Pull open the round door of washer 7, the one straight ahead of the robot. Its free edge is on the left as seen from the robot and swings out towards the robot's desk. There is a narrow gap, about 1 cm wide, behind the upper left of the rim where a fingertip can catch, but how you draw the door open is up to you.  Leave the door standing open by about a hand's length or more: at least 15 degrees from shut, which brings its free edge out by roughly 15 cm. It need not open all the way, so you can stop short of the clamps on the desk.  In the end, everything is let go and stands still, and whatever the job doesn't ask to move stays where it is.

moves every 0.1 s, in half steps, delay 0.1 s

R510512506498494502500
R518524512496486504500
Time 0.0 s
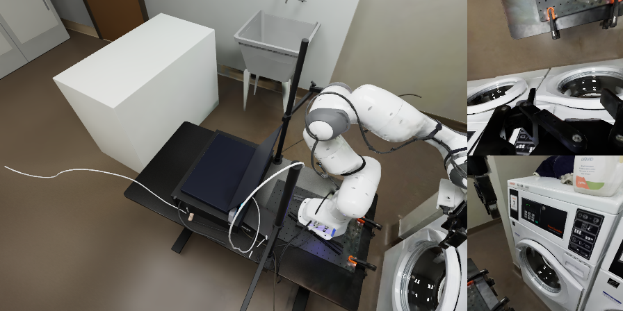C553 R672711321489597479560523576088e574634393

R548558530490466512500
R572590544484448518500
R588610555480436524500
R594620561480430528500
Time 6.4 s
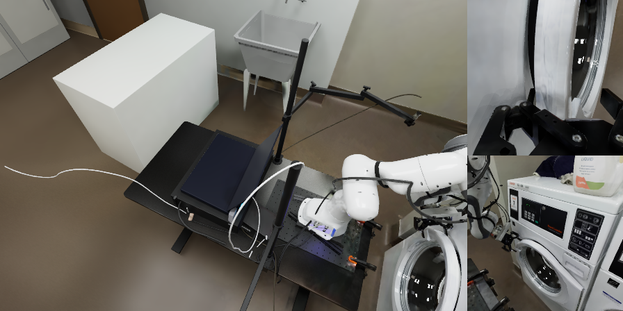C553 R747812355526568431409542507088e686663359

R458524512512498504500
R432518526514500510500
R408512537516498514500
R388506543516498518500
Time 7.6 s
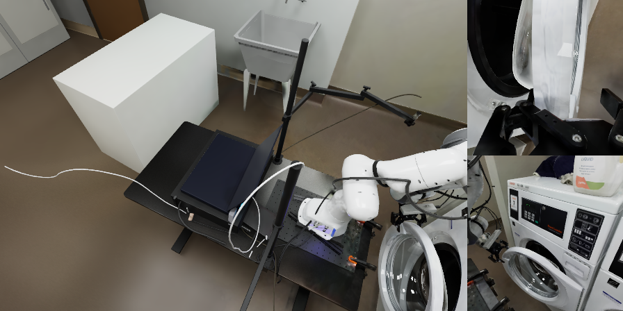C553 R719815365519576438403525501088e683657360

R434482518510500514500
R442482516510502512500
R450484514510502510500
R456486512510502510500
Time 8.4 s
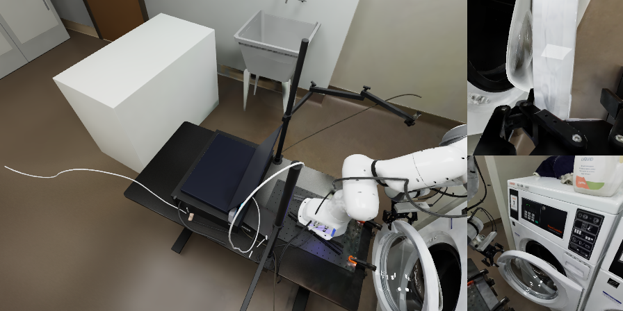C553 R708814367515578439402518499088e681654361

R466486512508504506500
R470488510508504506500
R474488510508504506500
R478488510508504504500
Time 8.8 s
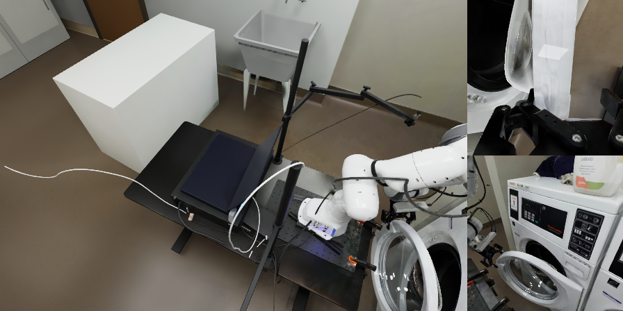C553 R706813367514578439401516498088e680653361

R480488510508504504500
R482488510508504504500
R482488510508504504500
R484490508508504502500
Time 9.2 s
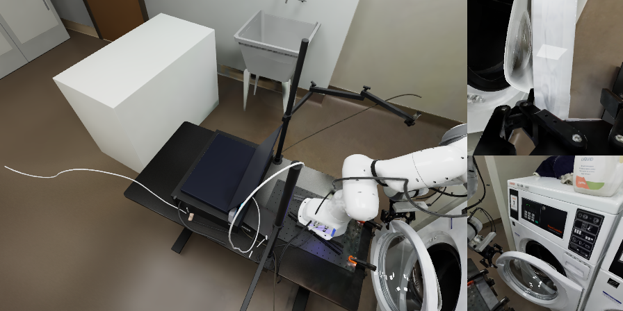C553 R705813367513579440401516499088e680653361

R488492506506502502500
R494494502
hold
hold
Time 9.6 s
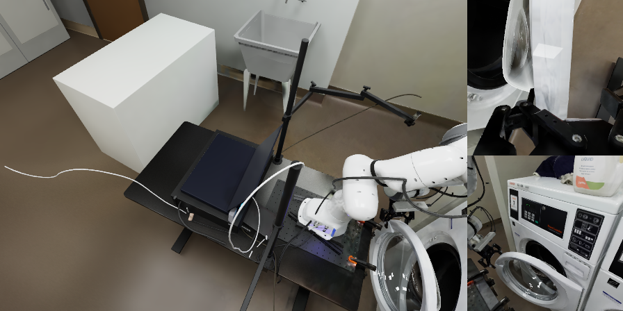C553 R703812368511581442401515501088e678651359

R502502502
R502504502
R502504502
R502504500
R502504500
R502504500
R502504500
R502504500
R508486512
R514470524
R518432542
R518398552
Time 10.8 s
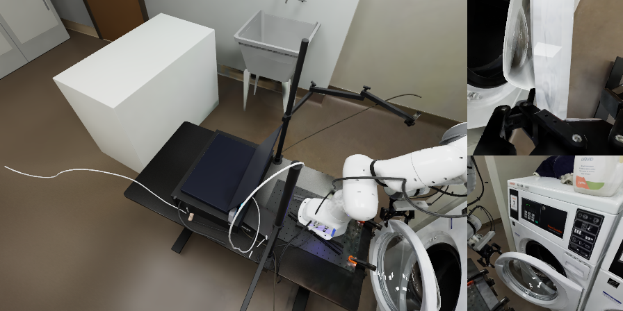C553 R704810370510581443401513501088e677649360

R516370550
R510354538496498496500
R502372516494498496500
R496394498492498496500
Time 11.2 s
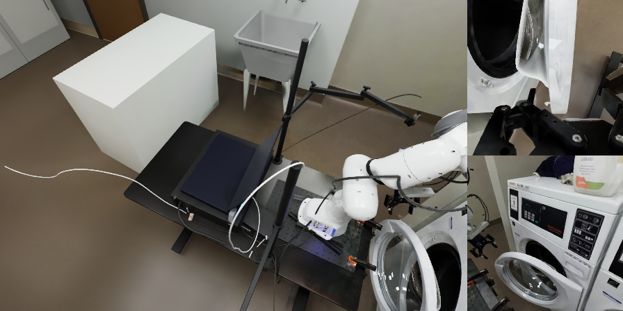C553 R707796381510583445401513502088e669640364

R492432486492498496500
R490462482494500498500
R490480482
R492490484
